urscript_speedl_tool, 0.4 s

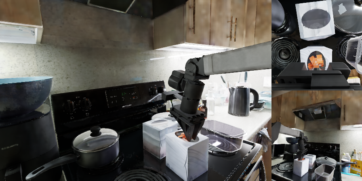R 185 250 456, -13 96 25, 88 0 48, 23. Camera 372, -1 15 99, 100 5 0

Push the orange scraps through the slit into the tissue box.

speedl(in_tool([-0.010, 0.000, 0.027, 0.00, 0.00, 0.00]), a=5)
rq_move(175)
